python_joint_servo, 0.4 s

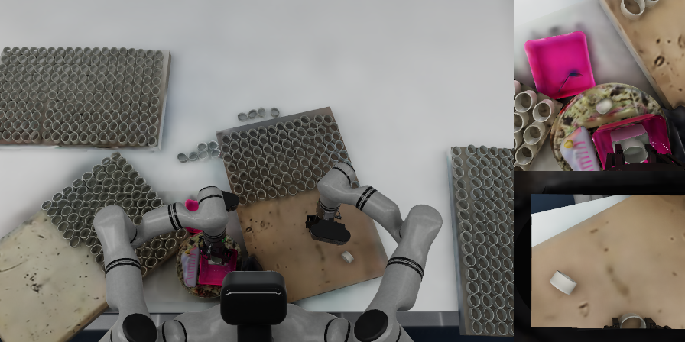R joints 57 84 -134 -73 -101 -83 58, 316 -186 54, -12 3 -99, 24 97 0, 40. L joints -62 -95 127 94 105 102 -240, 228 112 100, -16 7 -98, -35 -94 0, 34. Camera -16 -12 1341, 38 1 -93, -1 -100 -1
right.servo_j([0.987, 1.467, -2.332, -1.278, -1.758, -1.445, 1.011])
right.gripper.move(0.040)
left.servo_j([-1.086, -1.657, 2.222, 1.645, 1.830, 1.773, -4.190])
left.gripper.move(0.034)

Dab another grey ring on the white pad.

right.gripper.move(0.022)
left.servo_j([-1.045, -1.523, 2.137, 1.790, 1.726, 1.852, -4.194])
left.gripper.move(0.028)
